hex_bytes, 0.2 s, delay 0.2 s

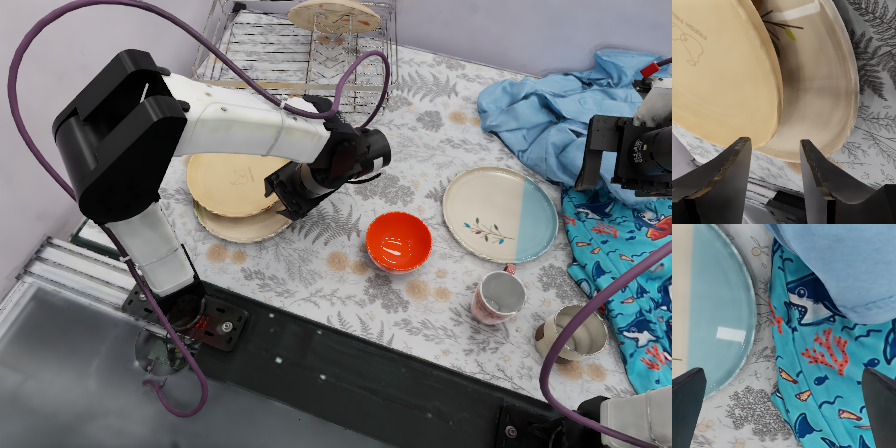R 431 553 385, 11 85 52, 99 -3 -16, 86. L -97 628 402, -33 85 41, 56 53 -63, 28. Camera 697, 0 87 49, 100 0 0

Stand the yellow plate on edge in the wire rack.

5D56CC72D91567348272C7A47EF8A880C7AE812B32
